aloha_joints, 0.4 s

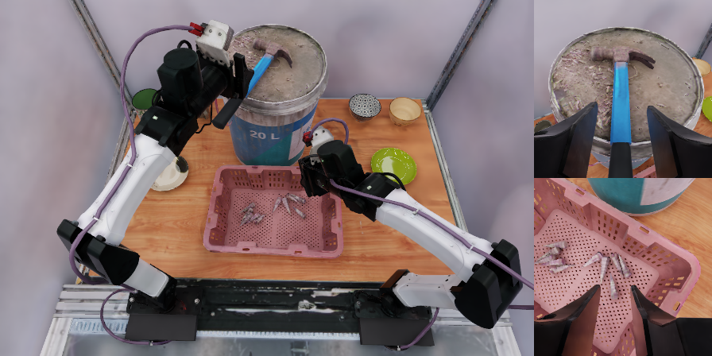R joints 43 71 58 -25 8 8, 278 -81 210, 67 42 -61, 51 -86 -3, 32. L joints -27 86 98 -15 0 0, 417 88 456, 88 -46 -6, -46 -89 0, 52. Camera -175 5 968, 51 3 -86, 2 -100 -2
[-0.478, 1.504, 1.719, -0.270, 0.004, 0.007, 0.59, 0.742, 1.234, 1.017, -0.434, 0.147, 0.142, 0.36]

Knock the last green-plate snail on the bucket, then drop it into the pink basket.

done
